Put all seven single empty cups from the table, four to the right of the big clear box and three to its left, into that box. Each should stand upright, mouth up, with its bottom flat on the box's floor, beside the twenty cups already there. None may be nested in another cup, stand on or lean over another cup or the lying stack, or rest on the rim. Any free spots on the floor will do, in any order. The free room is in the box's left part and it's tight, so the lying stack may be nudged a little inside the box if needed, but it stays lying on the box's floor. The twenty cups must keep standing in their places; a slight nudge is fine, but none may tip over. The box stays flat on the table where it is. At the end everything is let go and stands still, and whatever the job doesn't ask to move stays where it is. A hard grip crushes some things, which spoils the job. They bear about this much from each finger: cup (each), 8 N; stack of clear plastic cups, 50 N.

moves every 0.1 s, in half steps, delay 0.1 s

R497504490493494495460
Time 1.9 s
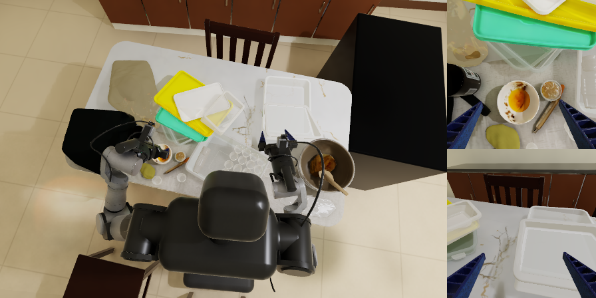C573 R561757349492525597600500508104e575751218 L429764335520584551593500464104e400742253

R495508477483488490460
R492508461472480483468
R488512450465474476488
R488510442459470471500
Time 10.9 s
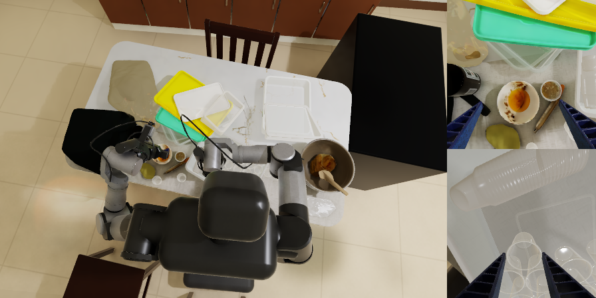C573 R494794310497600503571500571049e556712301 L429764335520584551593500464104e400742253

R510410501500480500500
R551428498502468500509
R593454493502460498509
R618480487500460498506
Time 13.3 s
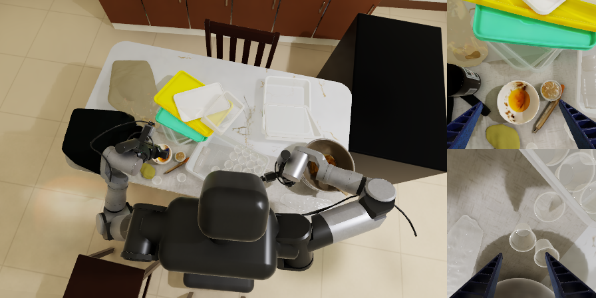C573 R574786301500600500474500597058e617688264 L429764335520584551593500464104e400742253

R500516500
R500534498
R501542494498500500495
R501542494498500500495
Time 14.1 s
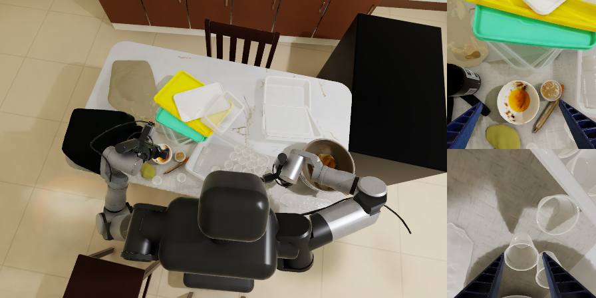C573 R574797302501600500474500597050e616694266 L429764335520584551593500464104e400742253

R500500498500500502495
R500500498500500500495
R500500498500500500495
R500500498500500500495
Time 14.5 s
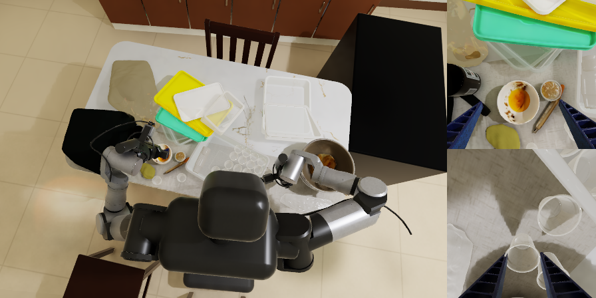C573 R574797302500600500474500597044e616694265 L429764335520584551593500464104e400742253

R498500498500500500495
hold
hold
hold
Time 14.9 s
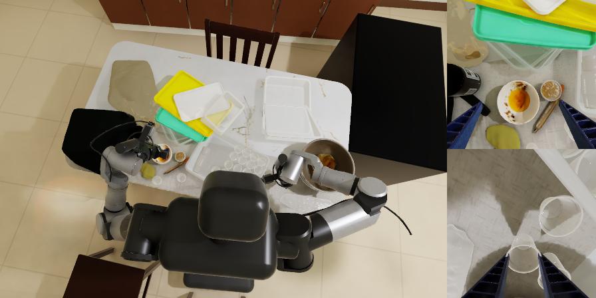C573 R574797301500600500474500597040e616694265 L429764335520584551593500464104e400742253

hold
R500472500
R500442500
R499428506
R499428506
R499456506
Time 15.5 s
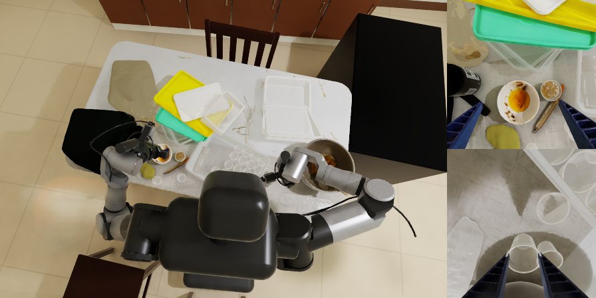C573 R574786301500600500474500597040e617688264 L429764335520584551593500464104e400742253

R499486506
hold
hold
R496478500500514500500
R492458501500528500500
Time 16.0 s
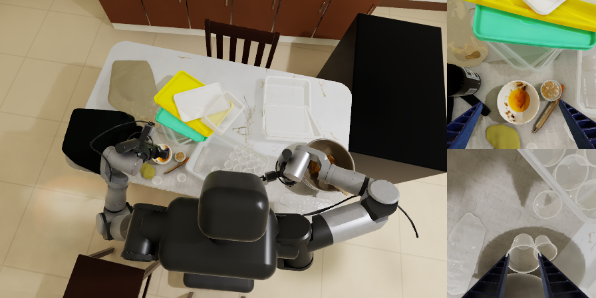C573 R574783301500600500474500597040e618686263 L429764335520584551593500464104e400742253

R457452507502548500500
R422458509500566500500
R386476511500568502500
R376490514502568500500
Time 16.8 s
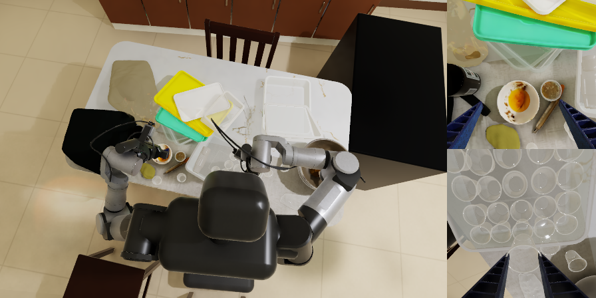C573 R540774303500600500559500580040e597696289 L429764335520584551593500464104e400742253

R374498512500570500500
R374500512500570500500
R374500512500570500500e385494537
R374500512500570498500e384486527
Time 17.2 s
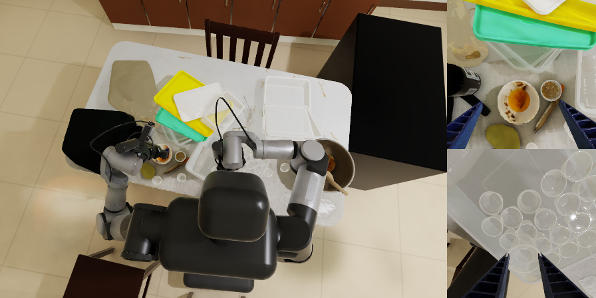C573 R509774305500600499595501533040e571703301 L429764335520584551593500464104e400742253

R384508513502570498500
R388518509500570500500
R431540508500562500500
R463558506500552500500
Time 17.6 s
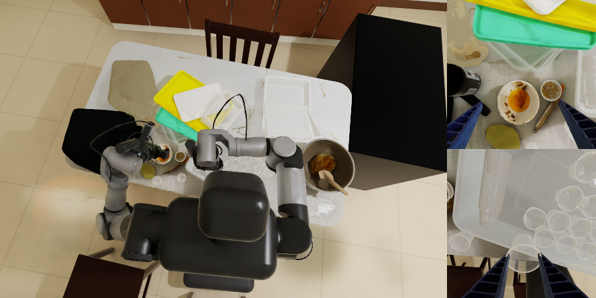C573 R488775306500600500599500487040e552702304 L429764335520584551593500464104e400742253

R492554501498536498500e491516495
R498540498498522498500e496506498
R504518502500510498500
R502506500
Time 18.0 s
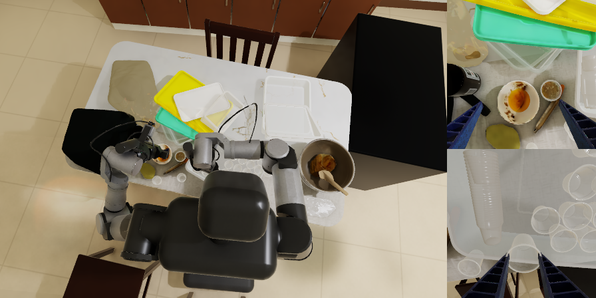C573 R483785307500600500591500459040e548706303 L429764335520584551593500464104e400742253

hold
hold
R500516500
R502528498
R502532498
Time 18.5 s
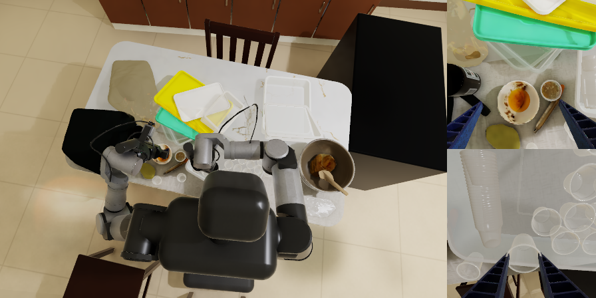C573 R483787307500600500591500459040e548707303 L429764335520584551593500464104e400742253

R502530498
R502528500
R502526500
R500524500
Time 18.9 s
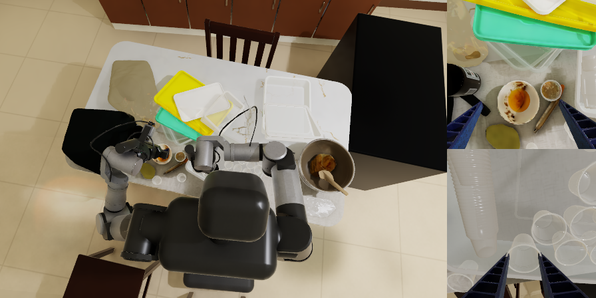C573 R484792307500600500591500459040e548710302 L429764335520584551593500464104e400742253

R500522500
R500512500500500500509
R500504500500500500509
R500502500500500500506
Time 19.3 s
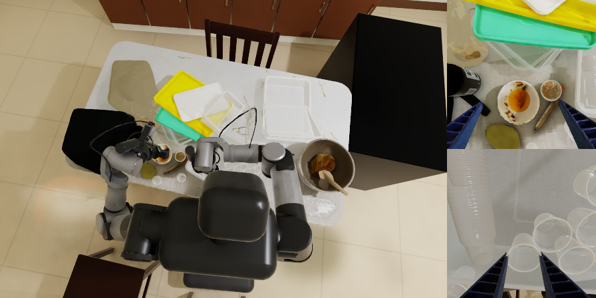C573 R484796307500600499591499459045e547711301 L429764335520584551593500464104e400742253

Re500490504
Re500490504
R502498504
hold
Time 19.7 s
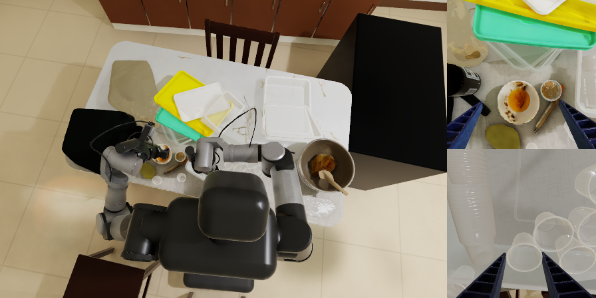C573 R483796306500600499591500459048e547711302 L429764335520584551593500464104e400742253

hold
hold
R500480500
R500460500
R506428501502484502500
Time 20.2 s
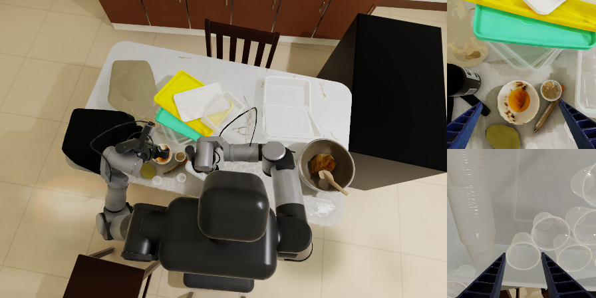C573 R484794307501600499591499458048e548709302 L429764335520584551593500464104e400742253

R512408501502466502500
R556430506502448500510
R596460507500436500510
R622484508500438500506
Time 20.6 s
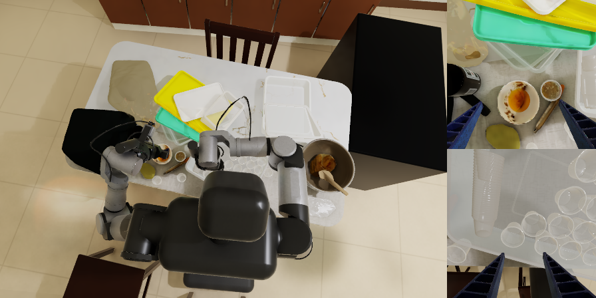C573 R492780308500600500599500487055e555701304 L429764335520584551593500464104e400742253

R623496502500442500500
R623502502498444500500
R623502502498442500500e605498464
R623502502500442500500e604498454
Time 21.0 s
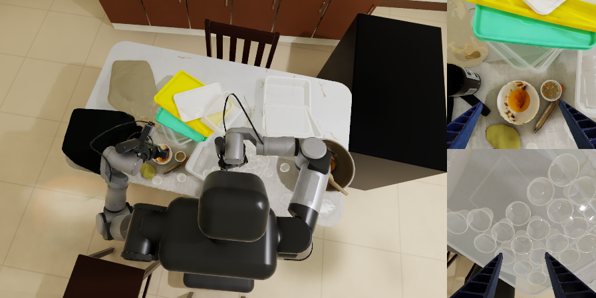C573 R515778310500600500597500526058e575697302 L429764335520584551593500464104e400742253

R623500502500444500500
R622500504498444500500
R620500504498444500500
R620502504500444500500
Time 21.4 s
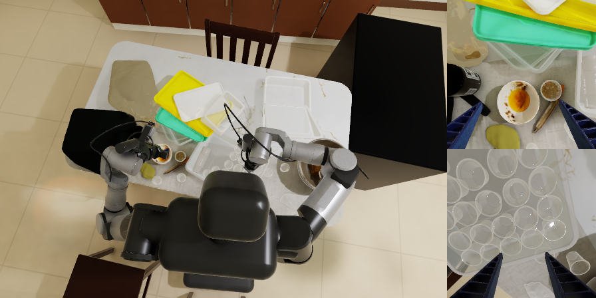C573 R544778312501600500573499569058e598694289 L429764335520584551593500464104e400742253

R623502502500444500500
R618502503498448500500e561480424
R612502503498450500500e548484429
R584520504500456502500
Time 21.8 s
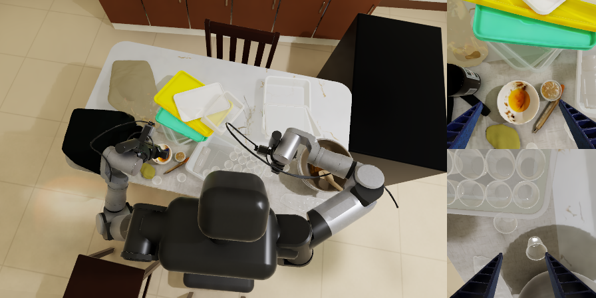C573 R566778313501600500542500591058e610688276 L429764335520584551593500464104e400742253

R562536501500460500500
R530540497498470500500
R512534497498482500500
R498520498500492500500
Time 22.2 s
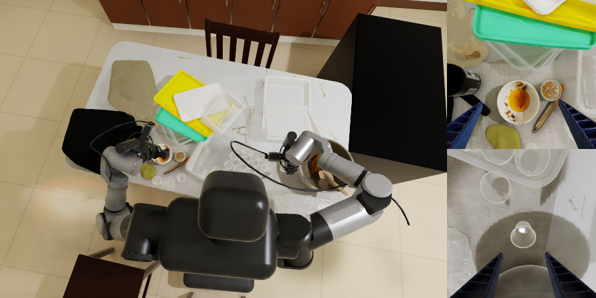C573 R580783314501600500514500599058e615688268 L429764335520584551593500464104e400742253

R498508496
R496502498
hold
hold
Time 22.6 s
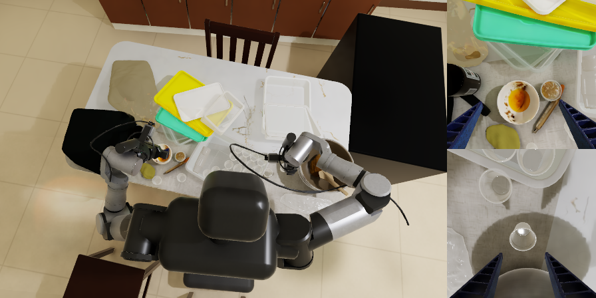C573 R580786314501600500511499599058e615689269 L429764335520584551593500464104e400742253

R498516498497498492500
R496530500496498481500
R496538502499500488495
R502540502500500496495
R508538499500502498495
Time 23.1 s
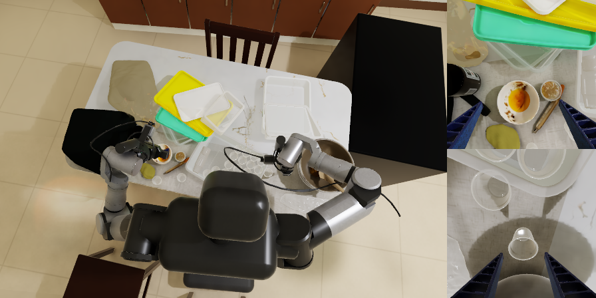C573 R579791314508600500510500600056e612694273 L429764335520584551593500464104e400742253

R502534498500500500495
R502518498498500500495
R502506498498500500495
R502500500500500500495
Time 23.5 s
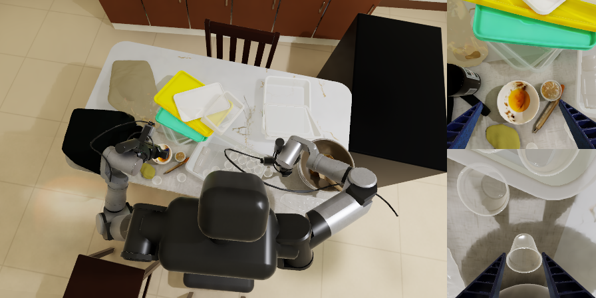C573 R580797314509600499510500600048e611697274 L429764335520584551593500464104e400742253

R502500502500500500495
R502500502500500500495
R502498500500502500495
R500498500500500500495
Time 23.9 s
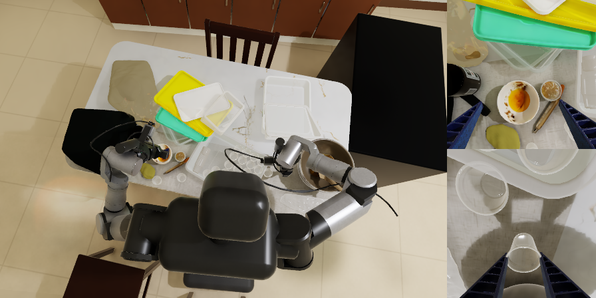C573 R580797314509600499510500600043e611697274 L429764335520584551593500464104e400742253

hold
hold
hold
R498470502
R494442501
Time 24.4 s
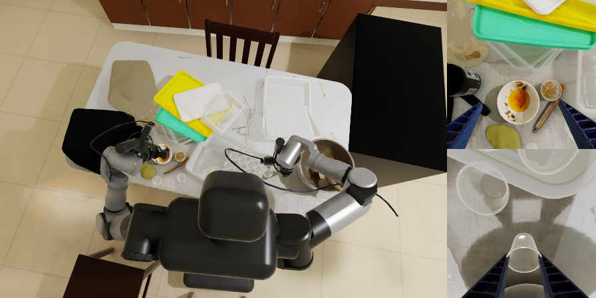C573 R580797314509600499510500600040e611697274 L429764335520584551593500464104e400742253

R493428505
R492430503
R495458506
R498486504
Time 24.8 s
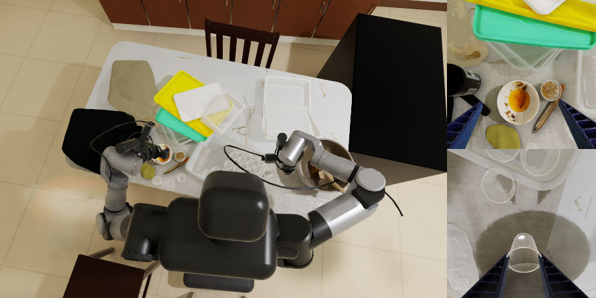C573 R579784314509600499510501600040e612690273 L429764335520584551593500464104e400742253

hold
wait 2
R494480501500508500500
R488460501502514500500
R449452510504524502500
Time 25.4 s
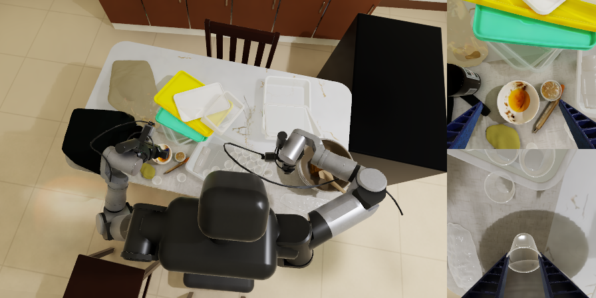C573 R578780313509600498514501599040e612689274 L429764335520584551593500464104e400742253

R412456510502532502500
R381476517502532502500
R375492518502532502500
R369498515502532502500
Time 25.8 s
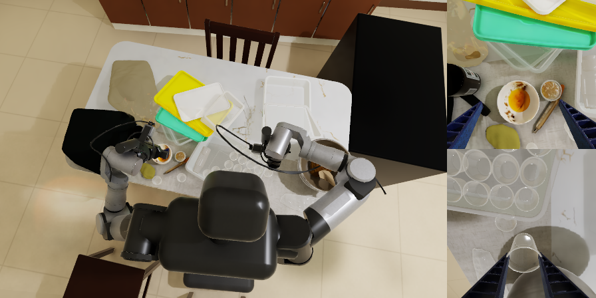C573 R560774315507600497537500593040e603690284 L429764335520584551593500464104e400742253

R371498515502534502500
R371500515502534502500
R373500516502534502500
R372500513500532502500
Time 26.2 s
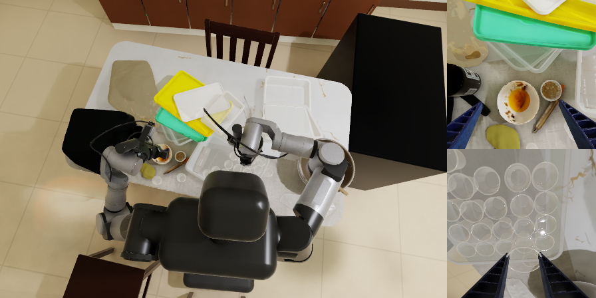C573 R533774318505600497560499580040e584696298 L429764335520584551593500464104e400742253

R372500513500534500500
R380506514502536500500
R386514513502534502500e396500514
R424538511502530502500e429508504
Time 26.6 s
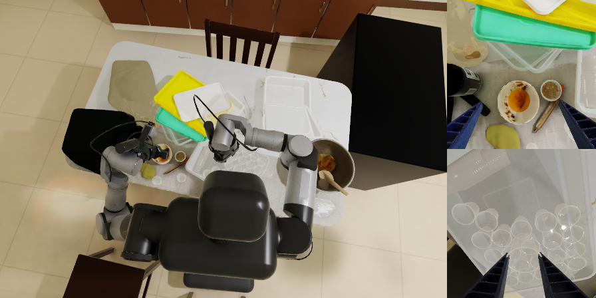C573 R506774320503600497578500563040e563699304 L429764335520584551593500464104e400742253

R461558508502528500500
R490556503500520498500
R496542498498510500500
R502522500
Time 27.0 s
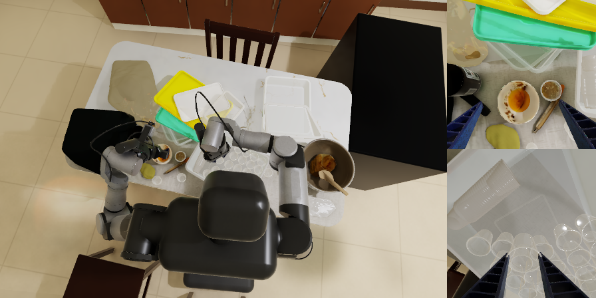C573 R498784321502600497587500549040e554702304 L429764335520584551593500464104e400742253

R502508500
hold
hold
R498516500
R498528500
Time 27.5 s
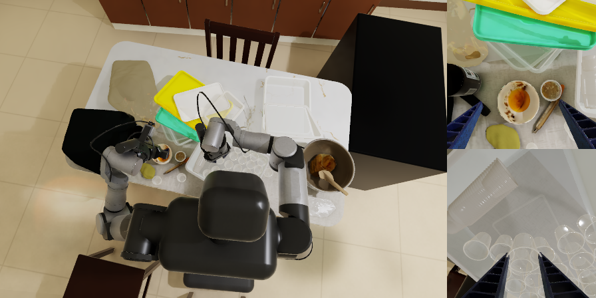C573 R499785322502600497588500548040e554703304 L429764335520584551593500464104e400742253

R500534496
R500530498
R500530498
R500528500
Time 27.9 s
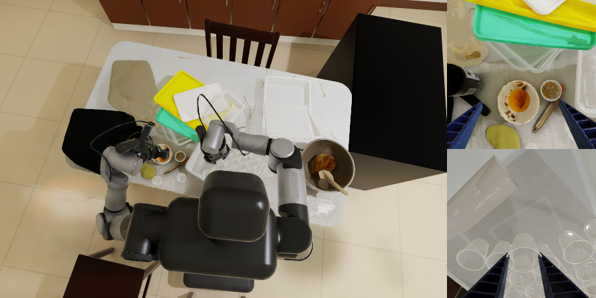C573 R498791321502600497588500548040e553706303 L429764335520584551593500464104e400742253

R502526500
R500522500
R500514498500502500509
R500506498500500500509
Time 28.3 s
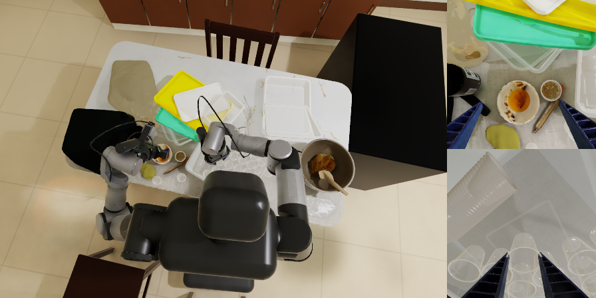C573 R498796322502600497588500548041e552708303 L429764335520584551593500464104e400742253

R500502498500500500506
R500502500
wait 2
R502482500
R500462500
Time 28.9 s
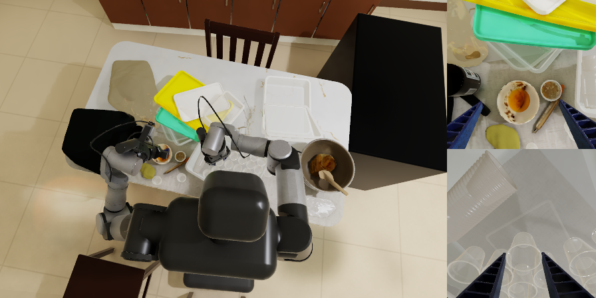C573 R499796321502600497588500548048e552708303 L429764335520584551593500464104e400742253

R502432500504494502500
R506412499506490505500
R548428489507484507510
R585452480511478509510
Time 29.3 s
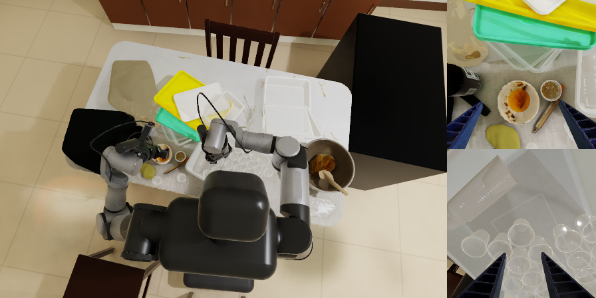C573 R501783321500600499586501552050e559702304 L429764335520584551593500464104e400742253

R610480468509476509506
R609492462509476509500
R611500462509478509500e633502433
R611500464507480509500e628498418
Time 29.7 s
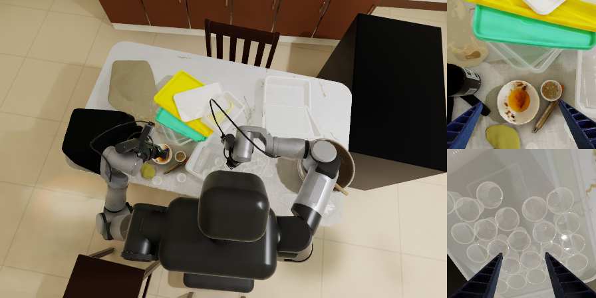C573 R521779317494600505578501563058e583697299 L429764335520584551593500464104e400742253

R611500464507482509500
R613498467509480509500
R607500466507480509500
R602500469507484507500
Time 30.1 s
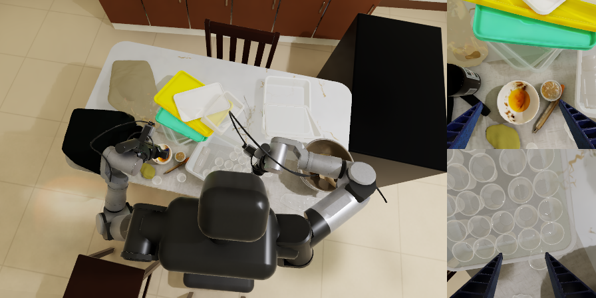C573 R544779310487599510566501575058e608694279 L429764335520584551593500464104e400742253

R573518478507486507500
R548536487507486507500
R521538492504490504500
R508532499502496502500
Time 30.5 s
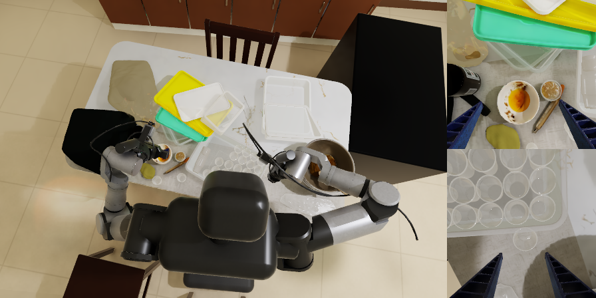C573 R559782306479597514556500583058e618686262 L429764335520584551593500464104e400742253

R496516500
R500506498
hold
hold
